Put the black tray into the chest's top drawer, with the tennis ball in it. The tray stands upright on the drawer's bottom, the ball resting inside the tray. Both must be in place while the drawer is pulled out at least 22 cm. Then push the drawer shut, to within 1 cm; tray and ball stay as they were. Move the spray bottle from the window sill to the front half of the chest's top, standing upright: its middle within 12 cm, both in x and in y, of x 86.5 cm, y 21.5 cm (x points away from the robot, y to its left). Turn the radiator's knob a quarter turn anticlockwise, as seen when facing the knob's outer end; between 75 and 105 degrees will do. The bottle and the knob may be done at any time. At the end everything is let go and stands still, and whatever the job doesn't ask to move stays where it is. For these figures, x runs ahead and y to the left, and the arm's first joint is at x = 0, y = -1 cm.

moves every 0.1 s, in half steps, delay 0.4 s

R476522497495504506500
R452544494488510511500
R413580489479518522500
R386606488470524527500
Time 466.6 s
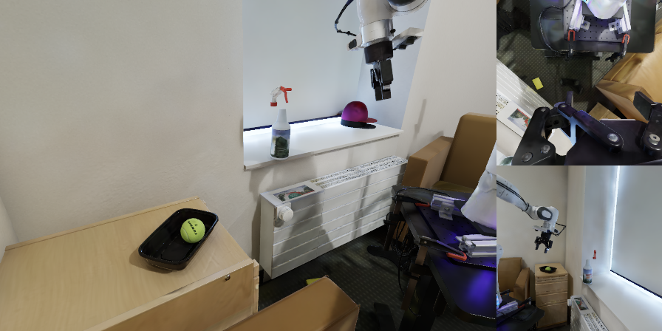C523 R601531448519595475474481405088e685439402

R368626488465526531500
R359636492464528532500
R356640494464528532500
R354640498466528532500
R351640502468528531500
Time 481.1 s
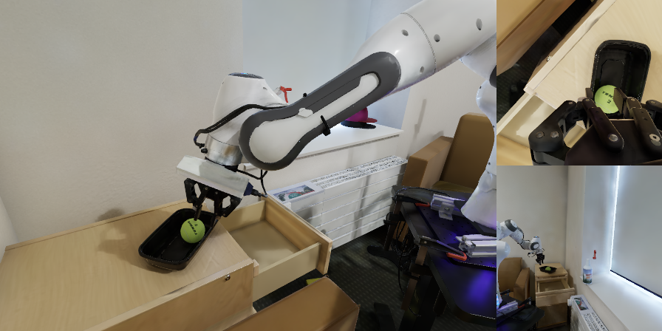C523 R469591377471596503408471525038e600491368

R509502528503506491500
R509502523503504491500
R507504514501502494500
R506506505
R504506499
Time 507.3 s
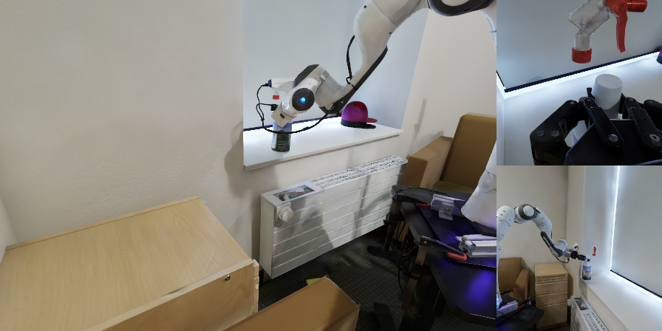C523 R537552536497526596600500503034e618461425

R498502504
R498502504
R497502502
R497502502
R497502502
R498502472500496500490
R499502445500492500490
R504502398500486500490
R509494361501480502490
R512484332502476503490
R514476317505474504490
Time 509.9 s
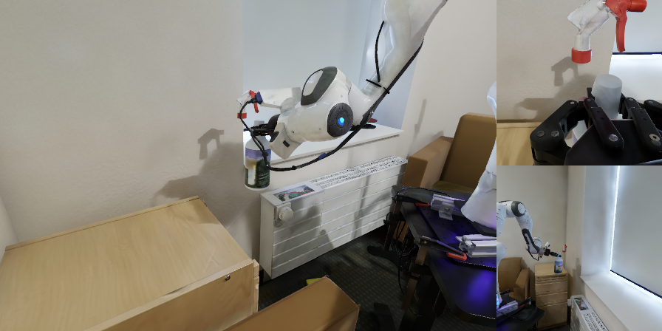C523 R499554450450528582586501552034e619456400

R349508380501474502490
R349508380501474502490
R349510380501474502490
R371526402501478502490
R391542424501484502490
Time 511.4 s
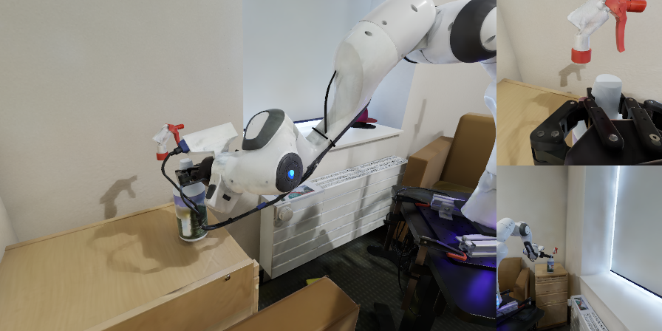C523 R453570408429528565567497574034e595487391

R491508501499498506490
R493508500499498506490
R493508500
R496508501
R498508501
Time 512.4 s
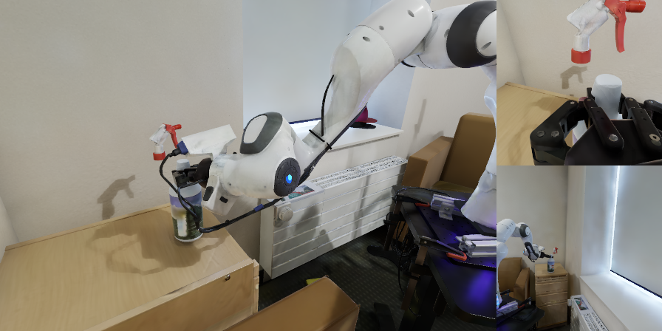C523 R451570407427525564566499575034e594489391

R503508501
R503508501
R503508501499500498540
R503508501499500498540
R503508501499500498540
R503508501499500498540
R527496479499500498538
R548486457499500498530
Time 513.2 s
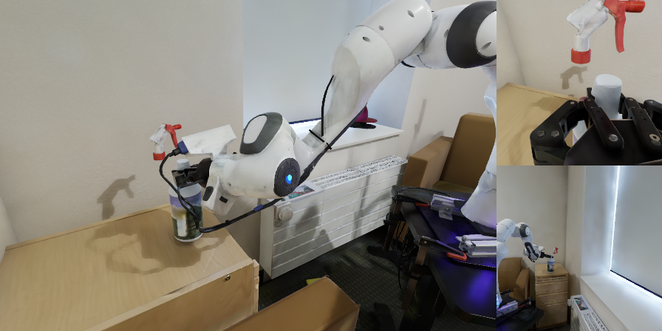C523 R451570407427525564566500575038e594490391

R579474434502500499521
R604460422502502499512
R632478456498506504500
R650502500494510509500
R659542564490516514500
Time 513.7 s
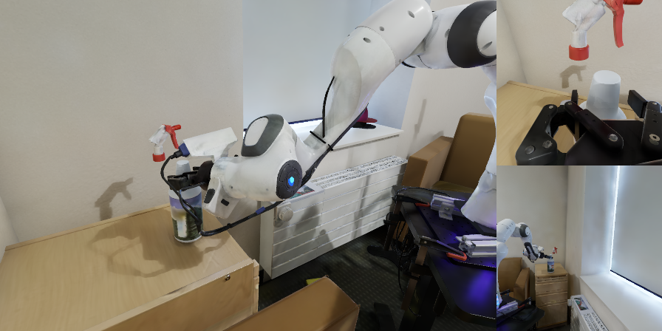C523 R453571404427527563566501575084e595487390

R657566606488516518500
R652580629487518521500
R647584635486518522500
R643582633484518523500
R640578628484518523500
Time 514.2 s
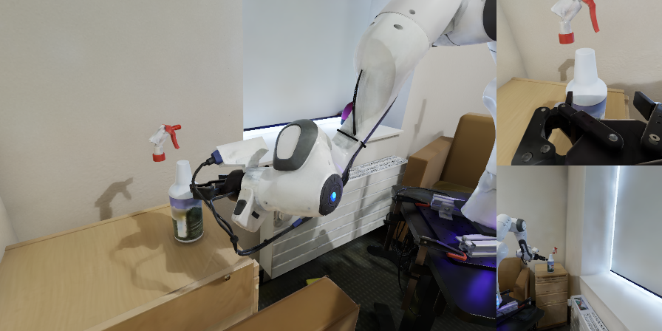C523 R473577402429525565569510571088e600478387

R633582625484518526500
R628588621484518526500
R622596620484518526500
R617602619484518526500
R611608618485518527500
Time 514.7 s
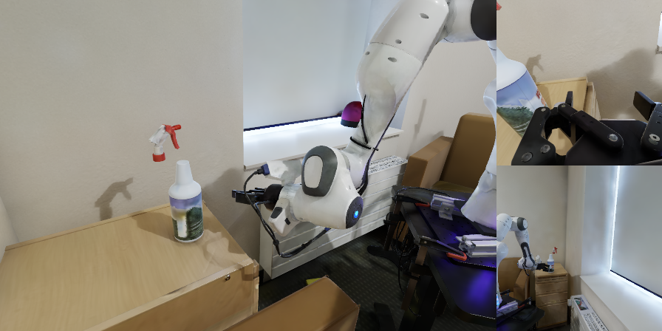C523 R497597427433524571574528560088e599479391

R606614617485520527500
R599620614485520527500
R594626613483520528500
R585632611484520530500
R580636610484520530500
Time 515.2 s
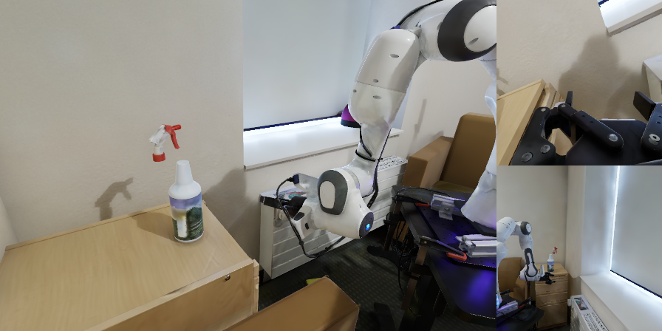C523 R519619449439524576575548546088e594489397

R573636608486520529500
R568632604486518529500
R552608588490514524500
R539586572492512520500
R520546547497508514500
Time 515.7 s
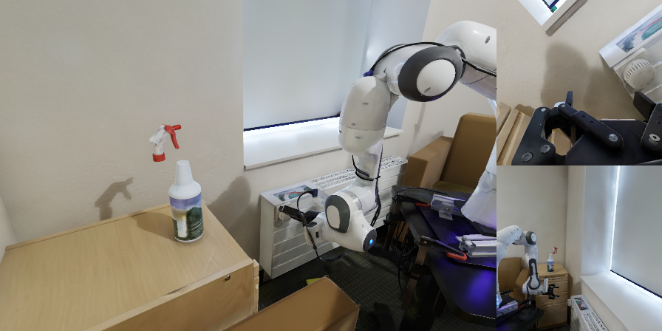C523 R538645469446525580570566527088e590509406

R502516528501504509500
R493494514505500504500
R492486510507500503500
R497484509506500501500
R501484509
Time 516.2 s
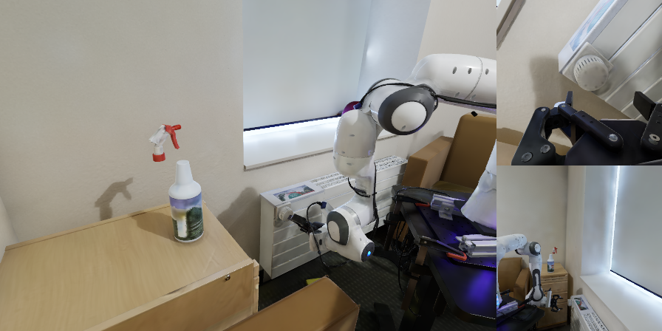C523 R546662480450526582565574516088e590526414

R503486508
R504490507
R505492504
R504494502
R504496499
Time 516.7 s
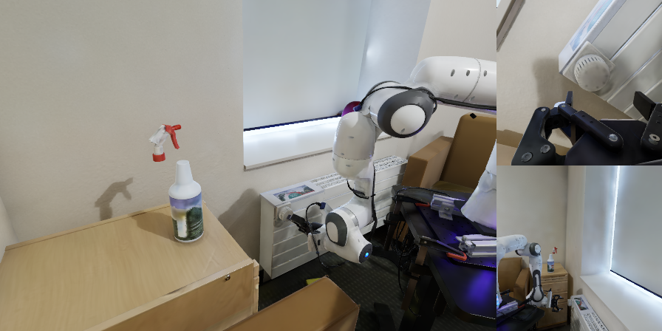C523 R545662481449524583563576517088e590527414

R503496498
R502496499
R502496499
R499496498
R499496498
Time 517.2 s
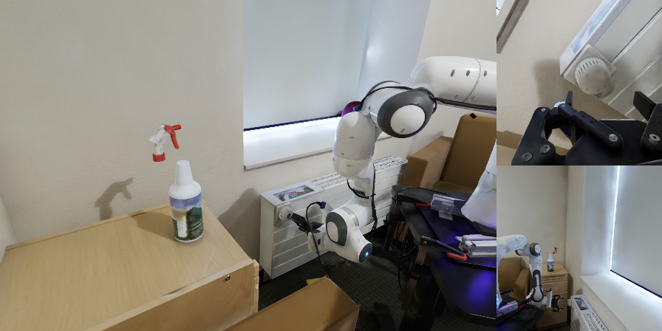C523 R545661482449523583563576517088e590527414

R499496498
R499496498
hold
hold
hold
hold
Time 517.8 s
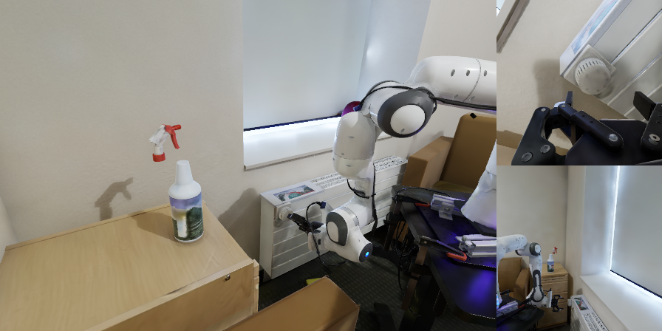C523 R545661482449523583564575518088e590527414

hold
hold
hold
R489500522506488505500
R476500543514476510500
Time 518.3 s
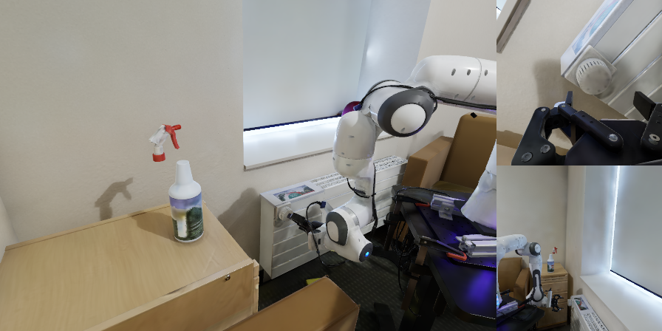C523 R546661481449523583564575518088e590527414

R467502554515472512500
R465512555511474512500
R464520546507480510500
R461522539503486508500
R468522524500490507500e512536525
R477524513497492507500e510528525
R487524509496494505460
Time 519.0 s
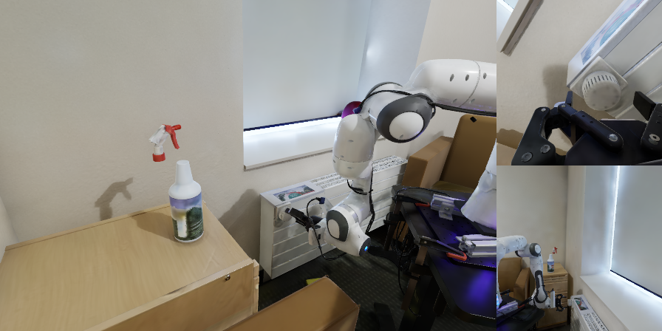C523 R542658491441515579559575530088e590530415

R492524506495496503460
R493522504495496503460
R492522503495496503464
R487516502496496505473
R484506498498496504479e504510509
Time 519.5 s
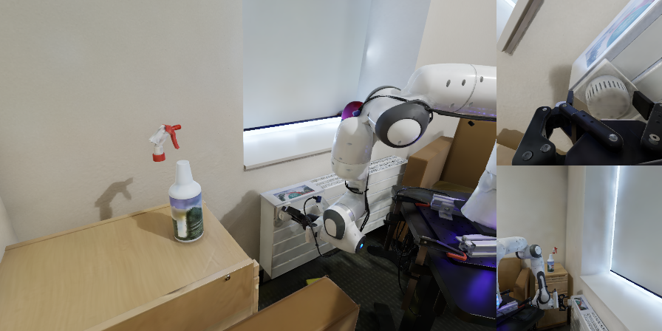C523 R539658493439513578557575533077e591532417

R484506498506496491479
R486506497514496478479
R487508499530496448490
R487508499543498425490
R488508501557498399490
R490508500565500381490
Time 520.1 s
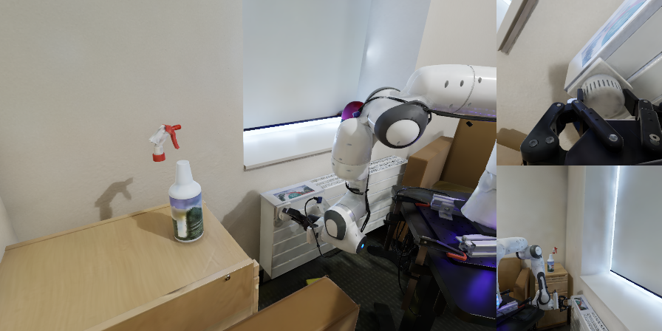C523 R540660493438514577559574533061e591533417

R491510501569500371490
R494510502572500367490
R495510503569502374490
R498510504568502379490
R499510506555502400490e504534488
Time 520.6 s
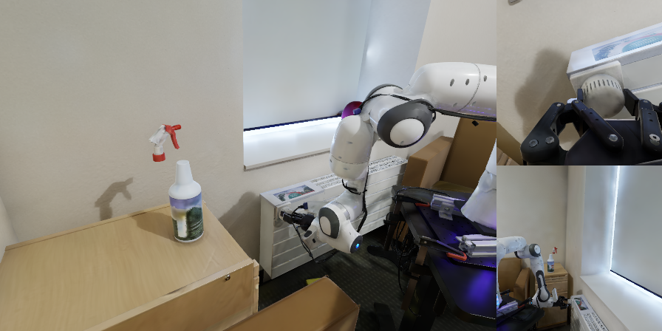C523 R540659493448519583585515550061e590532413

R500508507544502422490e505532497
R502508506527502450490
R503508508515502473490
R503508508507502486527
R503508508504502492527
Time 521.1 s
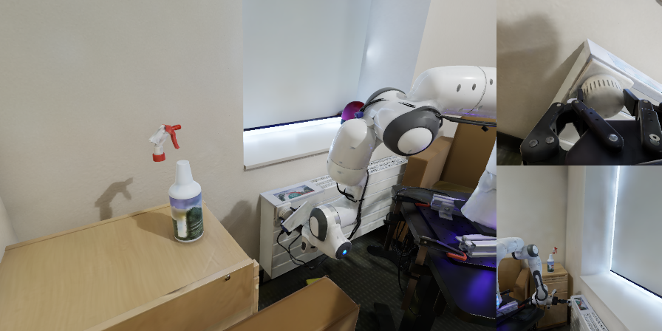C523 R539659493460517590570442541061e590534408

R503506508503502493527
R503506505502502496519
R515504483501502497510
R526502460
R540496434491502501500
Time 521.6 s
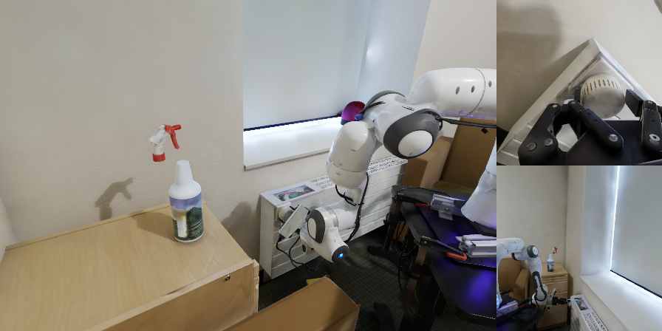C523 R539660493462515591563432538078e590535408

R548484414483502504500
R550472413478502507500e485410474
R545458421474502508500e487396480
R533456446480502506500
R524460467485500506500
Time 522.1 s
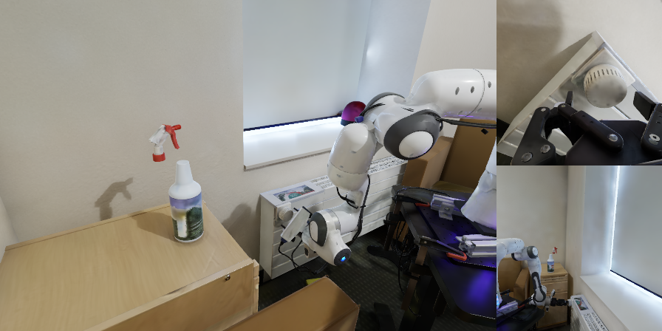C523 R543663488463519591562432539088e590534407

R517470479489498505500
R513482484491498504500
R512488485492498503500
R509490484492496503500
R505490487494498502500
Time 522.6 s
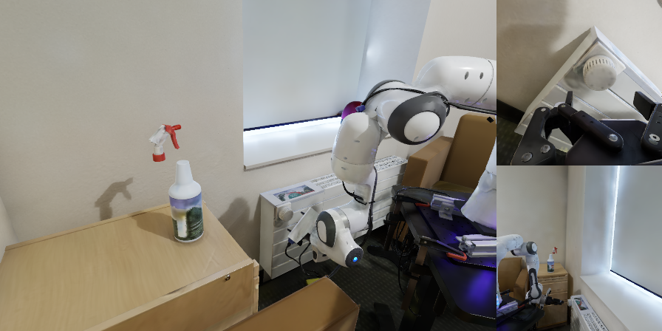C523 R547660480464525590565437543088e589526405

R503490491
R501492494
R499496496
hold
hold
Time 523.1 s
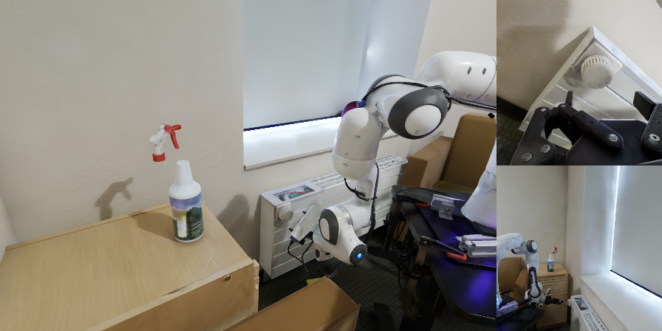C523 R549659478463528589565439546088e588523404

R499504503
R498504504
R498504504
R498504504
R498504504
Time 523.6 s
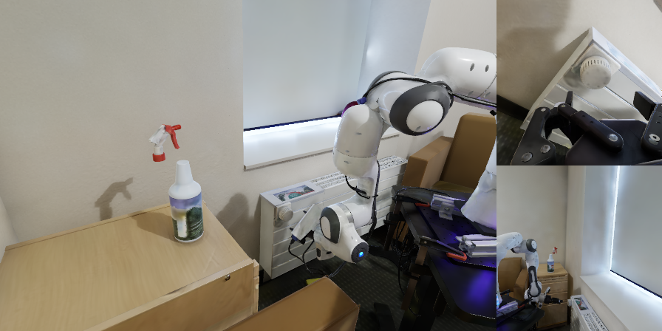C523 R549658477463528589565440546088e588522404

R498504504
R498504504
R498504504
R498504504
R499504503
R499504503
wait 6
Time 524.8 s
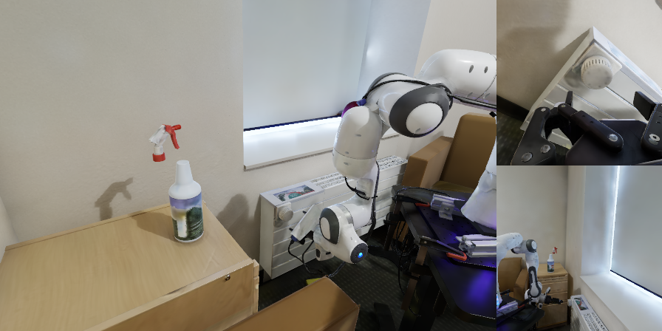C523 R548658478463528589565439546088e588522404

done
